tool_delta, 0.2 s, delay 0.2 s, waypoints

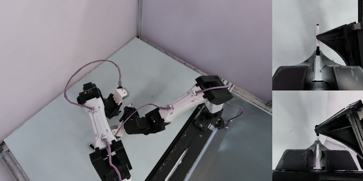R -57 719 305, -69 47 55, -27 -87 40, 8. L -100 713 289, 56 78 28, 57 -11 -82, 12. Camera 834, 0 86 51, 100 0 0

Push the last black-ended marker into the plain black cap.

R499501500500500500492 L500499499500501500526
